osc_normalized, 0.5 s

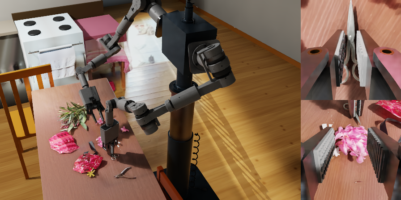R 464 -110 122, -12 81 -58, 99 16 1, 32. L 450 62 22, 3 -6 -100, -90 -44 0, 11. Base. Camera 715 1365 1261, -29 -77 -56, -93 36 0

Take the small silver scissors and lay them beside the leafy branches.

[0.000, 0.000, 0.000, 0.000, 0.000, 0.000, 0.20, 0.006, -0.009, 0.167, 0.000, -0.005, -0.002, 0.85, 0.000, 0.000, 0.000]
